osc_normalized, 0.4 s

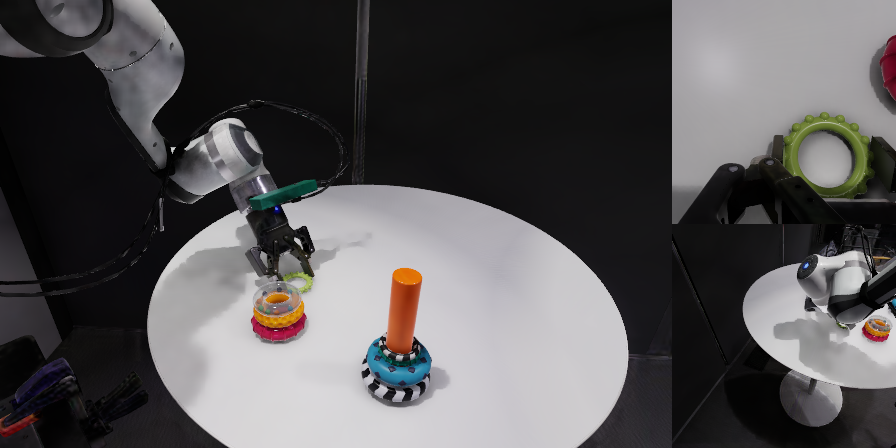R 616 81 12, -1 -64 -77, -100 0 1, 66. Camera 178 -487 542, 61 63 -49, 72 -69 0

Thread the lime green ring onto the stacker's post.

[-0.001, -0.006, 0.148, 0.000, 0.000, 0.000, 0.42]
